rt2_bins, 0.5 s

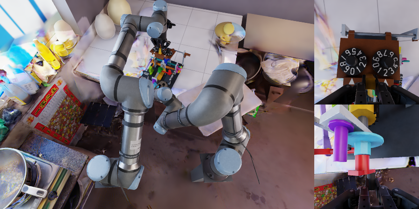R 493 66 34, 46 32 -83, -39 -76 -51, 17. L 742 -26 223, 2 -1 -100, -45 -89 0, 19. Camera -122 18 1068, 47 0 -89, -4 -100 -2

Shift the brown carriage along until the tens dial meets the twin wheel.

0 128 128 128 128 128 128 255 127 125 130 126 126 127 255
